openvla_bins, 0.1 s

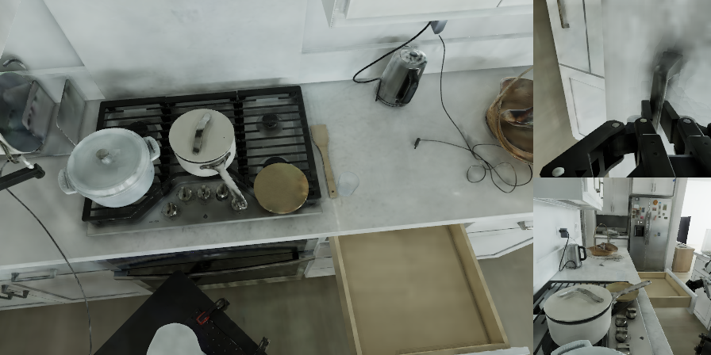R 489 610 1044, 13 -55 82, -5 -83 -55, 12. Camera 1050, 0 -46 -89

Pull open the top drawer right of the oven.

128 128 128 128 128 128 0
